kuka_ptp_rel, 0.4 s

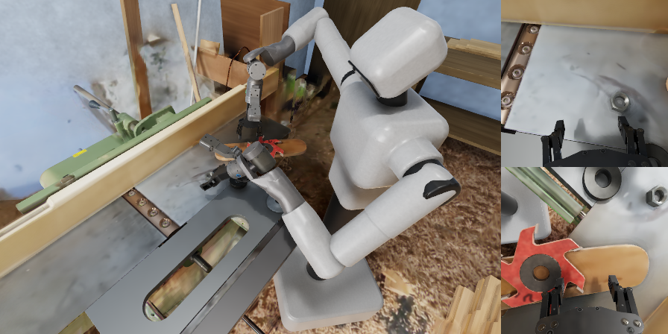R joints -21 108 15 -121 40 30 55, 339 -256 92, 15 27 -95, 99 -7 14, 61. L joints -43 9 46 -101 -84 67 56, 501 -67 79, 60 -41 -69, -58 -82 -1, 72. Camera 441 543 758, -9 -69 -72, -99 14 0

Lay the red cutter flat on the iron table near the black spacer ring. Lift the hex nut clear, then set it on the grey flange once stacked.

R: PTP_REL {A1 -8.07, A2 4.66, A3 8.10, A4 0.07, A5 -1.88, A6 0.65, A7 3.73}
R: GRIP(60.2)
L: PTP_REL {A1 -6.49, A2 -2.74, A3 6.09, A4 7.31, A5 -4.17, A6 -3.30, A7 -0.35}
